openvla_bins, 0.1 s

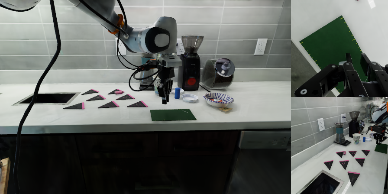R 94 16 733, 3 93 37, 47 -34 81, 22. Camera 351, 0 -93 -38

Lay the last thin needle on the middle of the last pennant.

139 129 126 128 138 132 63
